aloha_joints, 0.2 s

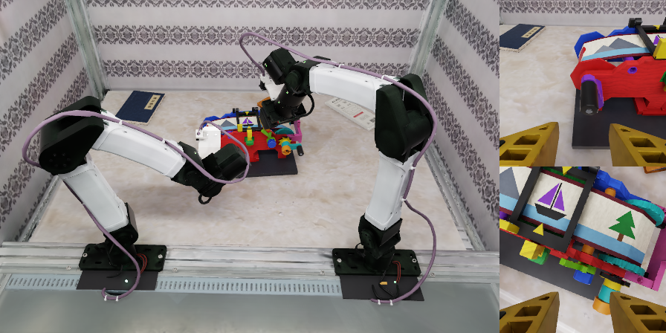R joints 39 93 81 -48 5 9, 326 -63 174, 44 23 -87, 46 -89 0, 35. L joints -70 79 36 -14 -65 -52, 237 111 130, 93 12 -35, 11 -99 -4, 33. Camera -534 -14 820, 73 2 -69, 2 -100 0
[-1.213, 1.372, 0.624, -0.252, -1.134, -0.908, 0.36, 0.678, 1.625, 1.411, -0.842, 0.090, 0.165, 0.37]

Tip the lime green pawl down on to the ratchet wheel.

[-1.155, 1.185, 0.618, -0.379, -1.000, -0.857, 0.36, 0.720, 1.651, 1.413, -0.823, 0.119, 0.216, 0.37]
